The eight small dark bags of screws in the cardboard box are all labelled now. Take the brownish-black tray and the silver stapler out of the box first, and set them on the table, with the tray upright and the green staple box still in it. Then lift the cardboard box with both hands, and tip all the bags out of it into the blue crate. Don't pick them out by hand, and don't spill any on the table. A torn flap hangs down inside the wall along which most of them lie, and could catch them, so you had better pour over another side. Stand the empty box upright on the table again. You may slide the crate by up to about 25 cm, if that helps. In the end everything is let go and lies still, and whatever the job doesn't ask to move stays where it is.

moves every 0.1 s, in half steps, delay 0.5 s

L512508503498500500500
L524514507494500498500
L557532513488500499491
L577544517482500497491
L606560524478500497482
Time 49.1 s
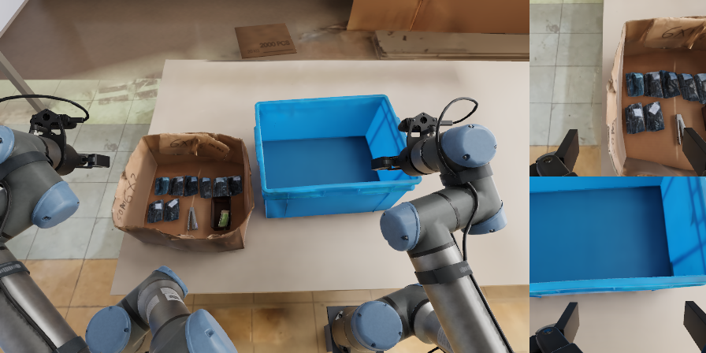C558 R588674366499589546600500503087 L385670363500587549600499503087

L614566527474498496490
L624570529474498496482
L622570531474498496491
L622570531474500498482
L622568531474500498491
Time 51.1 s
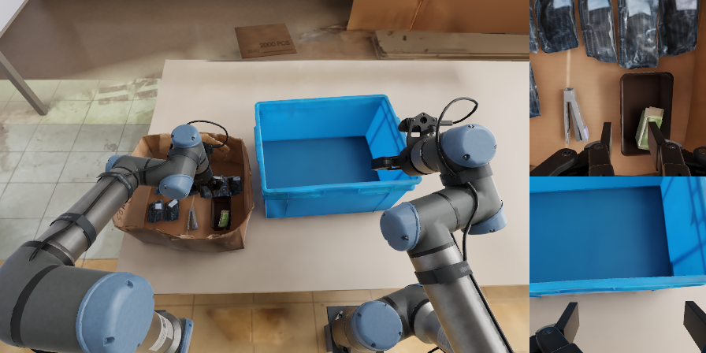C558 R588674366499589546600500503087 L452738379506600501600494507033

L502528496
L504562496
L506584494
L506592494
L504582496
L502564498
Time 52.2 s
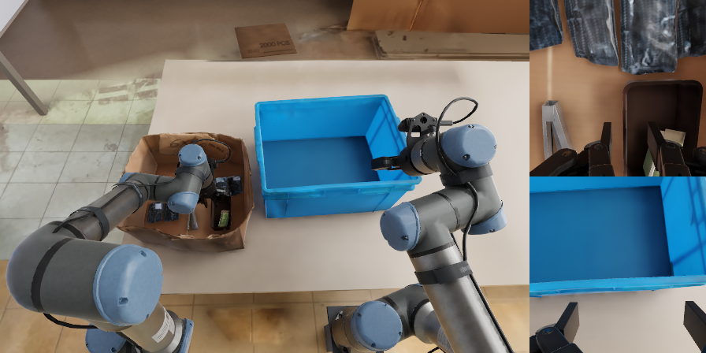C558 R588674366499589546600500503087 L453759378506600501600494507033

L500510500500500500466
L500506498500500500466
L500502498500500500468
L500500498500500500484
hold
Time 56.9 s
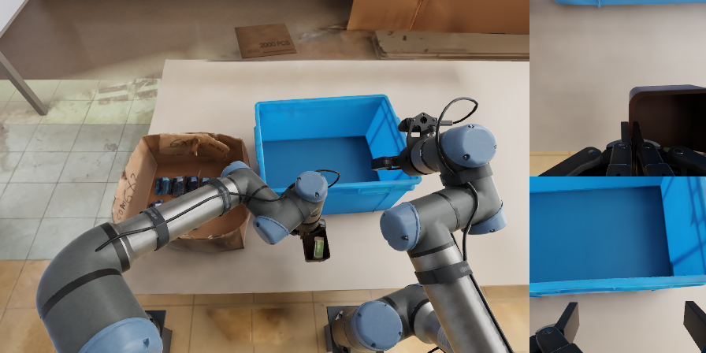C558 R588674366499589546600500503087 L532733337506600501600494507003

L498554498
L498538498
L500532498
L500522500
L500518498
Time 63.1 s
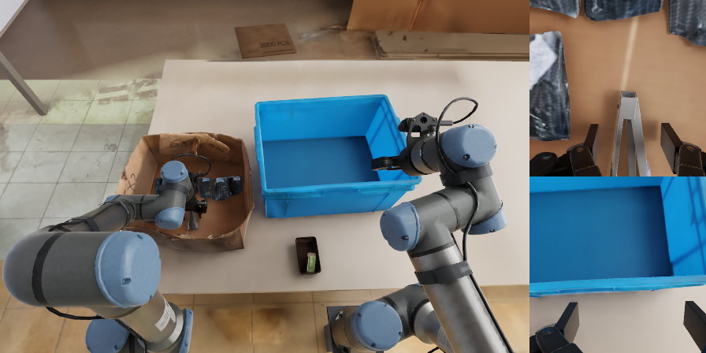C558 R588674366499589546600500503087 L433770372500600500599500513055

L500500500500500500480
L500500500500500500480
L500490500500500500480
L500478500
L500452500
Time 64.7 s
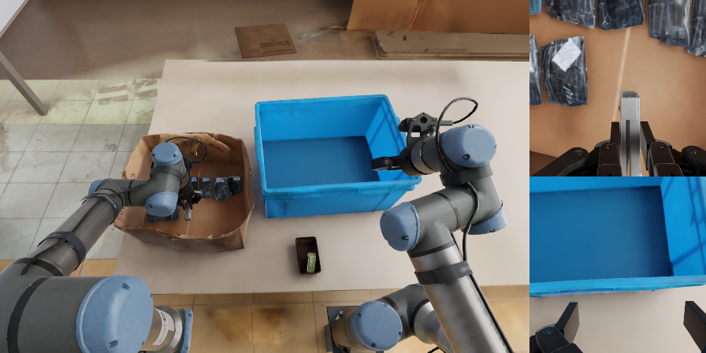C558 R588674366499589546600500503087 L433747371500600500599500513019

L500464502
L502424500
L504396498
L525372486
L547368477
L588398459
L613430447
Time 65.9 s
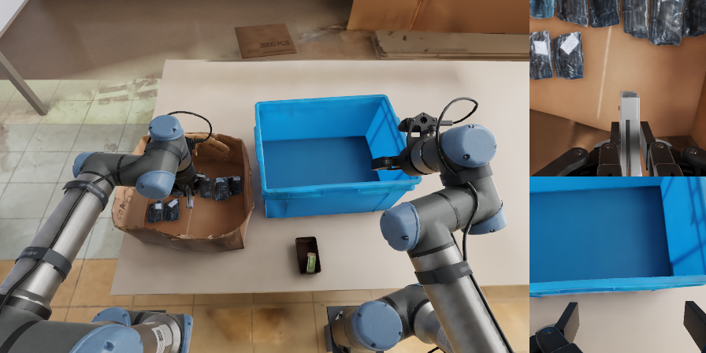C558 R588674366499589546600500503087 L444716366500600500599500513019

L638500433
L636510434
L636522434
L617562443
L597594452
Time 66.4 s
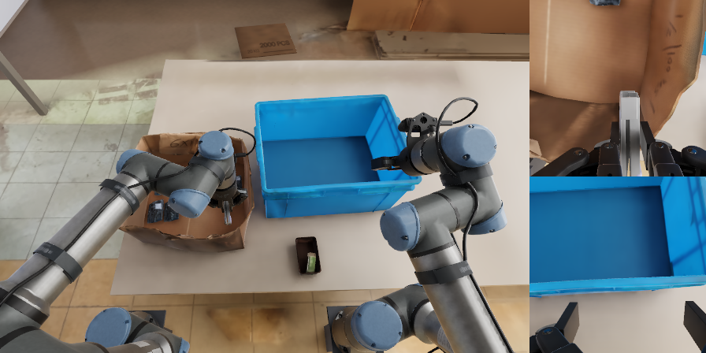C558 R588674366499589546600500503087 L476714351500600500599500513019

L554632473
L529646484
L506652496
L504650496
L500630498
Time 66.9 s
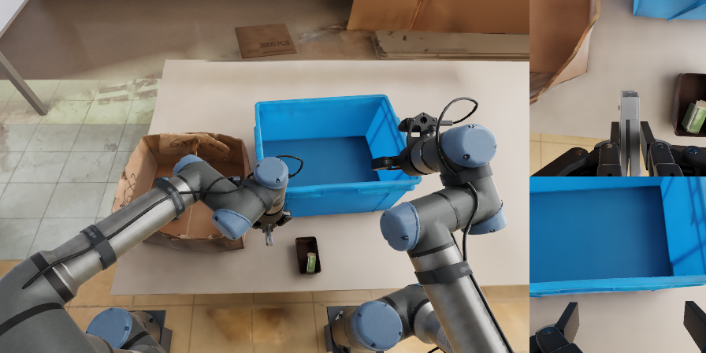C558 R588674366499589546600500503087 L506720337500600500599500513019

L500610496
L498580496
L498564496
L500544498
L500536498
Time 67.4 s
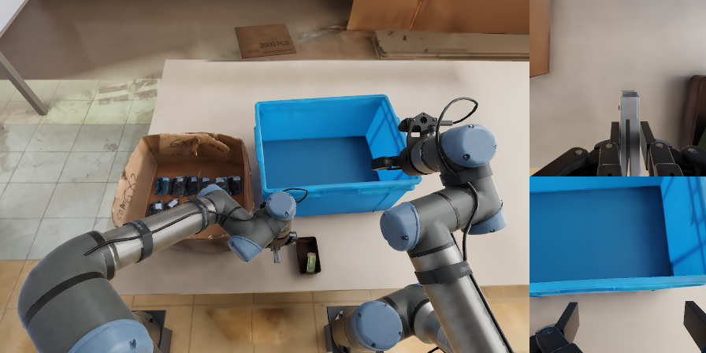C558 R588674366499589546600500503087 L512753334500600500599500513019

L500526498
L498520498
L500510498500500500526
L498506498500500500526
L498504498500500500526
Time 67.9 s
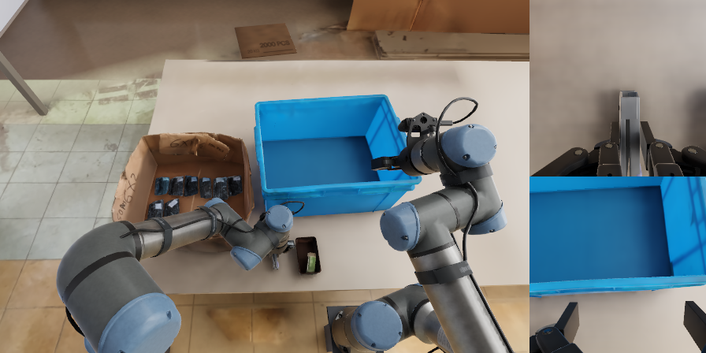C558 R588674366499589546600500503087 L512769334500600500599500513019

L498502498498500500517
L500502498498500500505
hold
hold
hold
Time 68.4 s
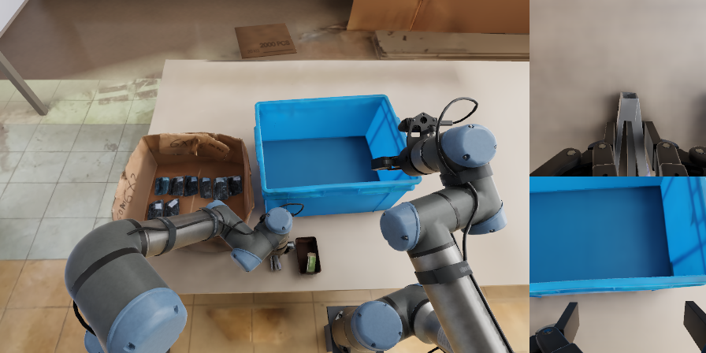C558 R588674366499589546600500503087 L512772334500600501599500513034

hold
L500484500
L500470500
L500430500
L500404500
L500372500
L500362500
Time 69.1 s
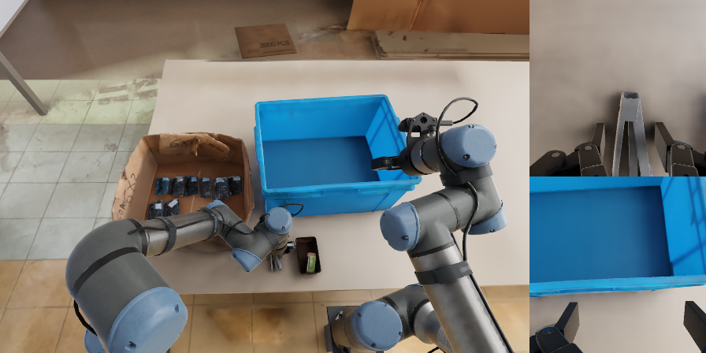C558 R588674366499589546600500503087 L511773334500600500599500513045

L500352502
L500352502
R488502507498496498500 L494352502
R475506514498492498500 L488356503
R444512533494482494495 L456368509
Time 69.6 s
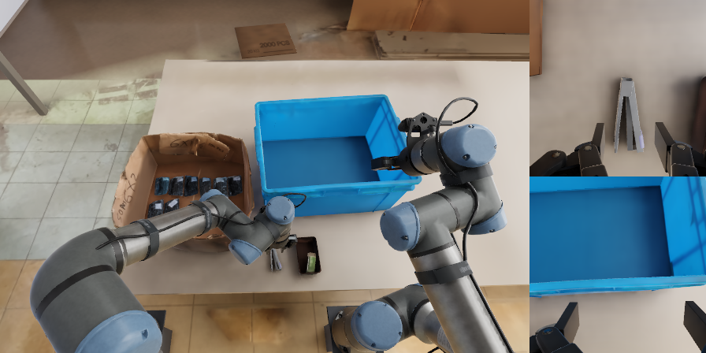C558 R588674366499589546600500503087 L511753334500600500599500513045

R423516547494474494495 L429380512498500498500
R399522558489468491490 L391418519494500494500
R393522561489466491494 L375448522489500491500
R388522565489464491490 L359482523487500491500
R390522565489464491495 L359490523488500493500
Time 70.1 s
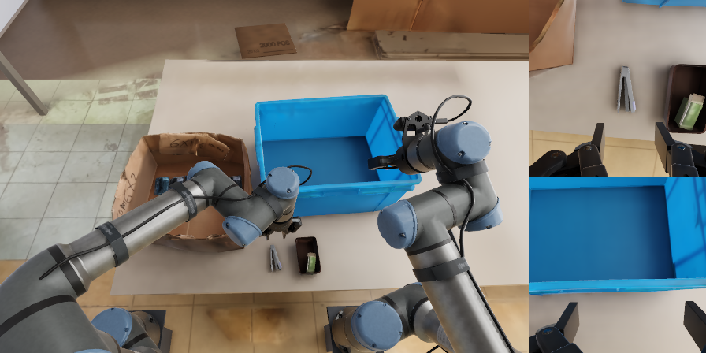C558 R585674368498589545600499507087 L510720334500600500599500513045

R390524563489464491491 L357498523490502493500
R390524563487464491495 L357498523490502493500
R390524563487464491491 L357498523490500493500
R390524565489464491494 L357498523490500493500
R390524563489464491491 L357500523490500493500
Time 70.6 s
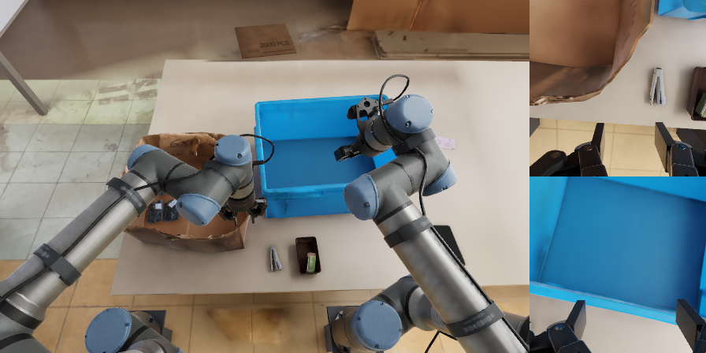C558 R562679381494593537594494532075 L484705339505600493599496513045

R390524563489464491495 L357500523490502493500
R390524563487464491491 L357498523490500493500
R390526563489464491495 L357496523490500493500
R390526563489464491490 L357496525490500493500
R390526563489464491494 L357498525490502493500
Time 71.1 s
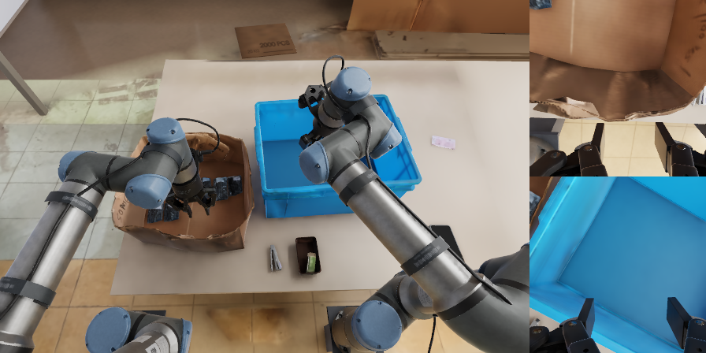C558 R537684396492596526581491558063 L450705344510598485599492513045

R390524563487464491490 L357498525490502493500
R390524563487464491495 L357498523490500493500
R392528563487460489489 L357500523487500491500
R395532560487456487493 L357504523483500489500
R405548558489464491492 L383530521488502493500
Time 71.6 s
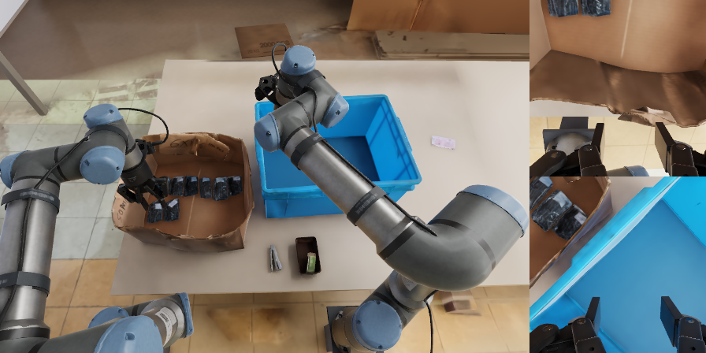C558 R512690411493599515560492580051 L417704350516596476598487513045

R415564555492476494500 L411554517
R441586546496492498500 L459560511
R456594539 L484550505
R477578523 L502528500
R487556515 L502512500
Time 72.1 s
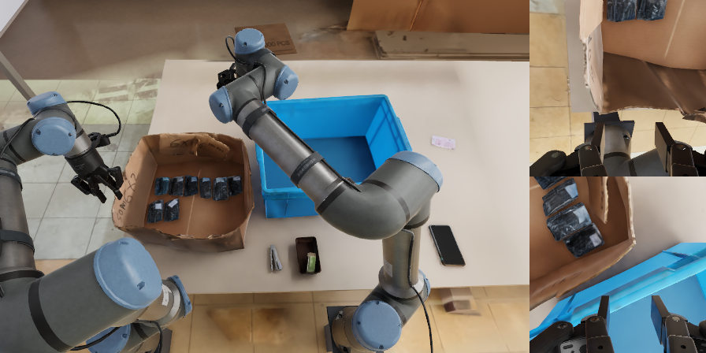C558 R487696425499600504532496595037 L385705355522591466597481514045

R496528504
R498514502
R500504500
hold
hold
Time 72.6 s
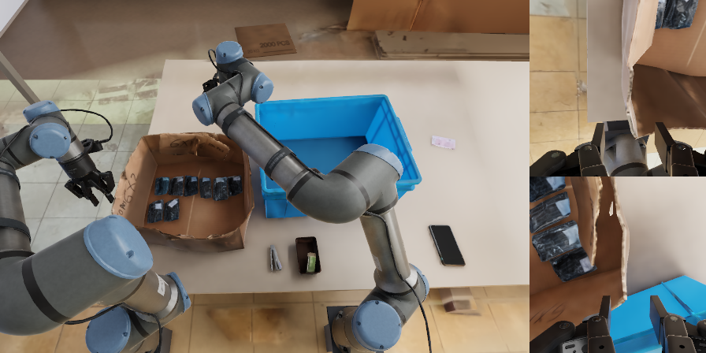C558 R476713434500600502526498597036 L377715357522591465597481514045

hold
R500516498 L504512496
R502528494500498498500 L506522492500498500500
R502558492 L509546489
R502574492 L511562489
R500578496 L512568493
R500570498 L512560499
R500556500 L510548501
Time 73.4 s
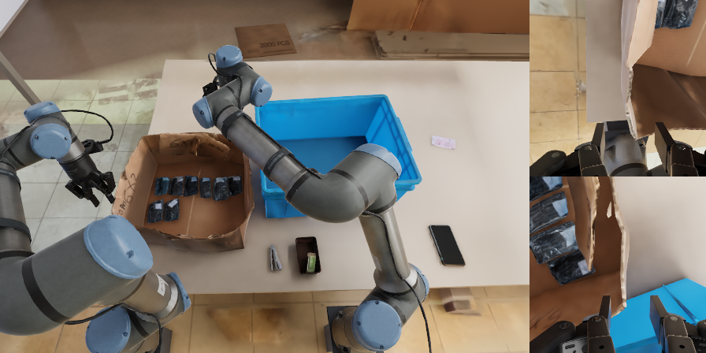C558 R475717435500600501525499597036 L377716357523591465597481514045

R500550500 L508540502
R500536500 L504528502
R500530500 L504524502
R500520500 L502516500
R500516500 L502512500
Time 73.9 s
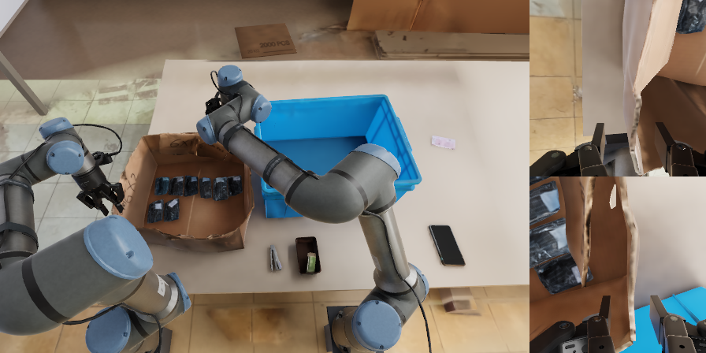C558 R476733434501600502525498597036 L380729355523591465597481515045

R500508500500498500464 L500506502500498500460
R500504500500498500464 L500504502500498500460
R500502500500500500464 L500502500502500500460
R500502500500500500480 L500500500502500500472
R500502500500500500493 L498500498500500500487
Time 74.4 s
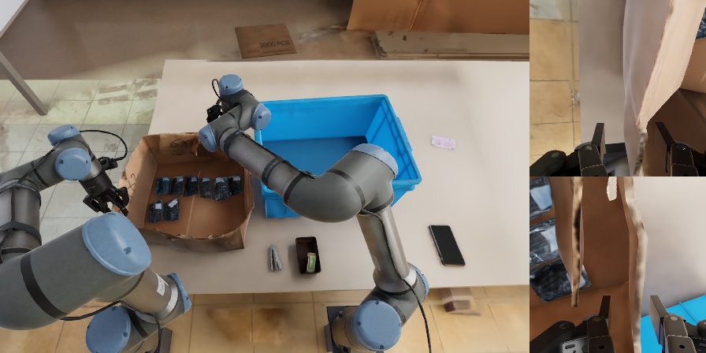C558 R476740434501600502525498597036 L381735356523591465597481515045

R502502500500500500493 L496500498498500500491
R502502500500500500493 L496500498498500500491
L496500498500500500491
hold
hold
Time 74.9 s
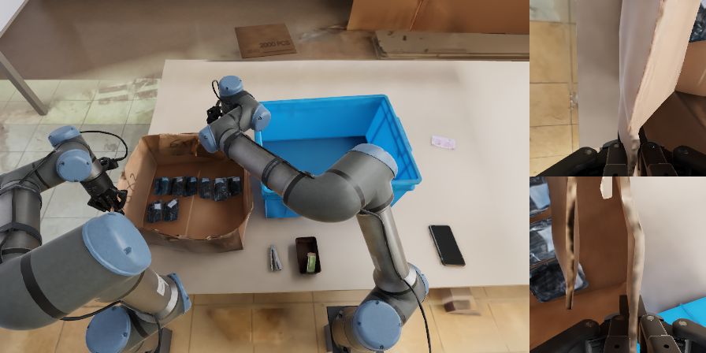C558 R475741434501600502524498597007 L381736356523591466597481515008

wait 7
R500492500 L496492498
R500484500 L494482496
R498466500 L492464496
R496452500 L492452498
R492422500 L488428497
R490402499 L486410495
R488392499 L484400495
R490396499 L486404495
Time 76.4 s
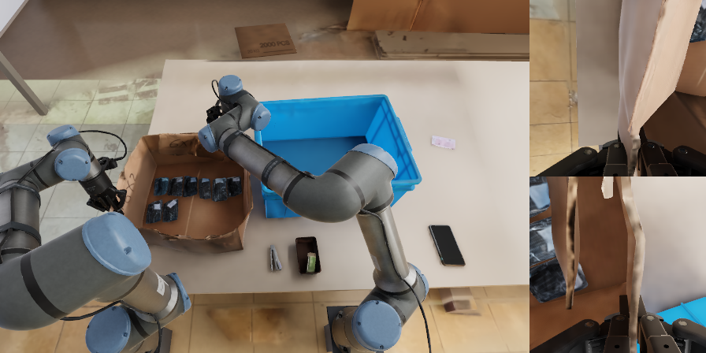C558 R475740433501600501524499597006 L381734355524591466597480516008

R492422498 L488428497
R494444500 L492450498
R500474500 L496480498
R500482502 L496490500
R500492502
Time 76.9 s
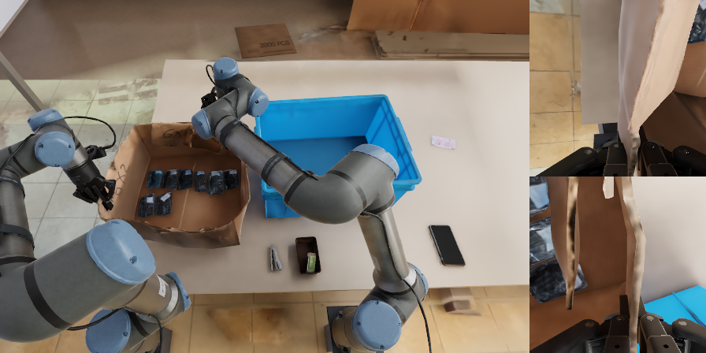C558 R473723432501600501524499597006 L379717355524591466597480516008

R500492502
R500492502
R500494502
R500494502
R500494502
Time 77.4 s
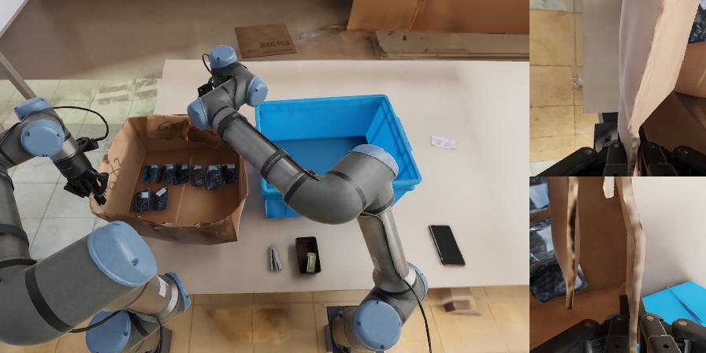C558 R472714432501600501524499597006 L378709354524591466597480516008

R500494502
R500494502
R500494502
R500494502
R500494502
R502476496504500502493 L500486494502500502491
R503456490506502502493 L499472488506502502491
R508410473514502503493 L502442474512502503491
R510380463518502503493 L502424466518502503491
R515342451524502503493 L503400458522502503491
R515330445526502502493 L503390454524502503491
R518320439528502502493 L505382452526502504491
R516322439526502504493 L505384454526502504491
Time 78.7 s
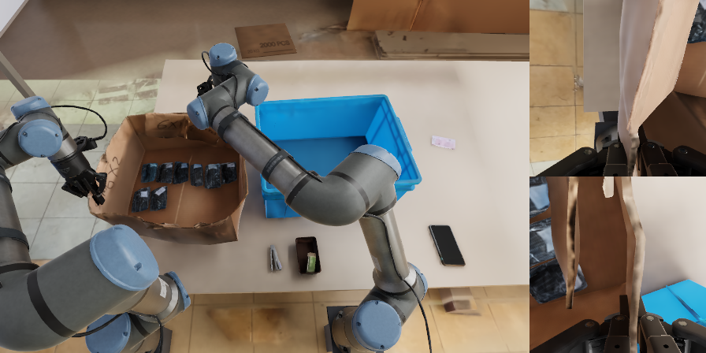C558 R472709430501600503524497597006 L378706353523592468597481515008

R520320439526504504493 L507382457528502504491
R522318439528504504493 L512382459528502502491
R555328451530502504493 L543394475528502504491
R582340467530502504493 L572406494528504504491
R622382497526502502493 L612440523526502504491
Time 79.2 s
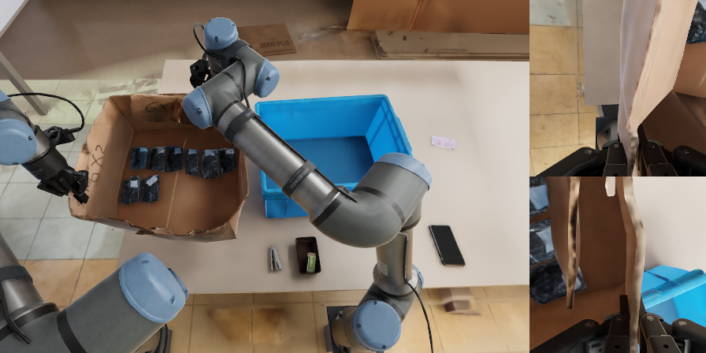C558 R475674418499598522526479594006 L379683343521597485598481509008

R637418518522502503493 L629468540522502503491
R652452535518500503493 L646494555518502501491
R653458539518500503493 L646500559518502501491
R653464541518502501493 L648504559516500501491
R653464541518502501493 L646502559516500501491
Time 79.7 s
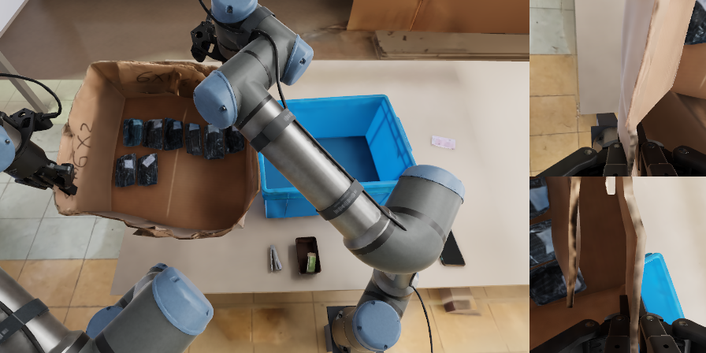C558 R486637408497590543529460587006 L389659337518598506598482503008

R653466539518502501493 L646502561516500501491
R653466539518500503493 L644502561516502501491
R653466539518500503493 L646504561516500501491
R651466539518500501493 L646502561516500503491
R653466537518502501493 L646502561516500503491
